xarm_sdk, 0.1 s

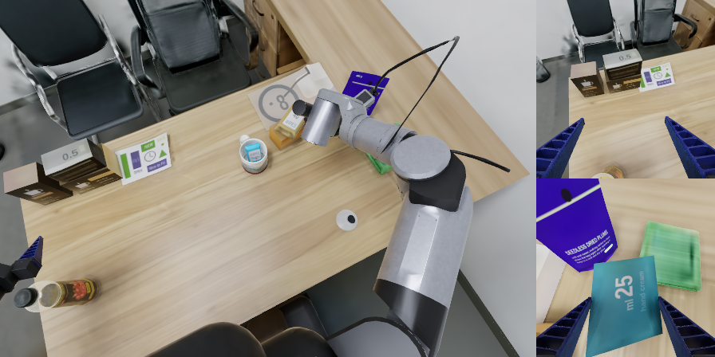R 448 -562 131, 13 -66 -74, -98 -20 0, 88. L 442 321 329, 80 -20 -56, -25 -97 -1, 103. Camera 164 -129 892, 30 -14 -94, -43 -90 -1
right.set_servo_cartesian([447.7, -562.4, 130.5, 179.8, -42.2, -78.1])
right.set_gripper_position(725)
left.set_servo_cartesian([442.5, 321.2, 329.5, -178.6, -56.0, -15.9])
left.set_gripper_position(850)

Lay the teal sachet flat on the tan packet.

right.set_servo_cartesian([470.3, -535.4, 136.5, 180.4, -42.3, -75.6])
right.set_gripper_position(600)
